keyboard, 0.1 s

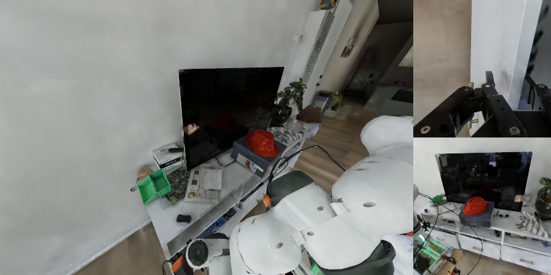R -25 900 251, -5 97 26, -63 -23 74, 35. Camera 1157, 2 53 85, 100 -4 0

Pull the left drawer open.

> d5 s7 k1 q1 l1 x1
